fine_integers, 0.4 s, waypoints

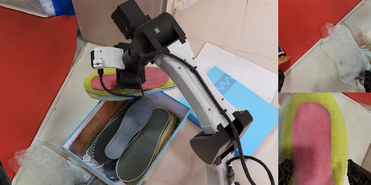R 402 -102 276, 29 31 -91, 92 -35 17, 67. L 280 282 300, 47 2 -88, 4 -100 0, 94. Camera 29 26 918, 42 -21 -88, -44 -90 1
40176,-10243,27584,-24294,-17319,-6514,6731,27980,28197,30012,-30405,-560,-7604,9400

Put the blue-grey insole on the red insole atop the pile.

29857,-4037,28584,-17371,-23166,-7249,6772,27975,28189,30021,-30406,-557,-7609,9400
